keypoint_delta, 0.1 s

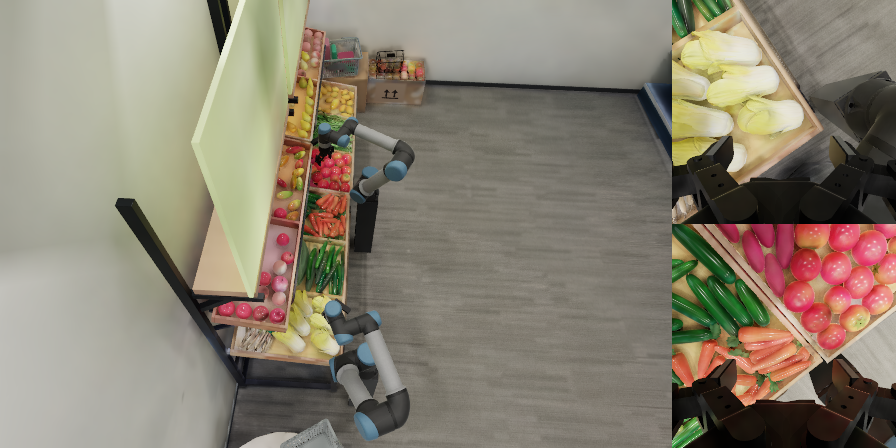R -54 2064 1904, 0 100 1, 70 -1 72, 85. L 11 2081 812, 3 99 13, 80 6 -60, 85. Camera 2679, 1 83 57, 100 -1 0

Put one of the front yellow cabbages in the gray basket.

R500500500 L526514502486501483529496525
